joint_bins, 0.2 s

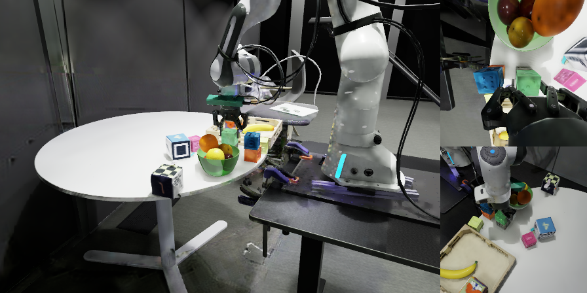R joints 2 20 -16 -141 17 160 55, 452 -136 88, 0 0 -100, 99 12 0, 68. Camera -56 918 511, 43 -82 -37, -89 -46 0

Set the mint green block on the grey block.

133 120 122 127 122 121 135 254
